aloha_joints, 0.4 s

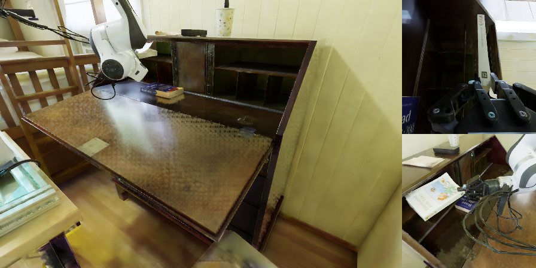R joints -8 20 6 -136 137 108 -78, 639 140 171, 78 62 2, -4 2 100, 24. Camera -9 -693 285, 72 50 -47, 57 -82 1
[-0.134, 0.357, 0.101, -2.374, 2.385, 1.877, -1.359, 0.27]

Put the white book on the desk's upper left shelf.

[-0.099, 0.498, 0.112, -2.134, 2.401, 1.991, -1.275, 0.00]
